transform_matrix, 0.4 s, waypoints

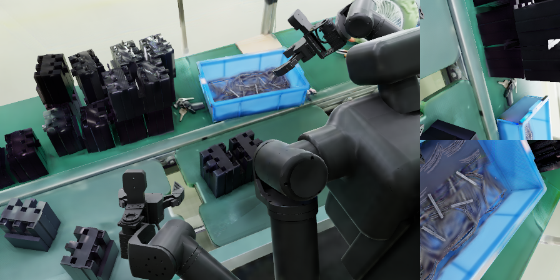R 582 -114 150, 48 39 -79, 64 -77 0, 108. L 268 441 160, 76 -32 -57, -38 -92 2, 108. Camera -298 512 1031, 58 -24 -78, -39 -92 0
right matrix: 0.605 0.638 0.477 0.582 0.501 -0.770 0.394 -0.114 0.619 0.001 -0.786 0.150; gripper: 0.108
left matrix: 0.533 -0.381 0.756 0.268 -0.203 -0.925 -0.323 0.441 0.822 0.019 -0.570 0.160; gripper: 0.108

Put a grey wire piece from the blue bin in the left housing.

right matrix: 0.561 0.711 0.425 0.602 0.569 -0.703 0.426 -0.089 0.602 0.003 -0.798 0.123; gripper: 0.062
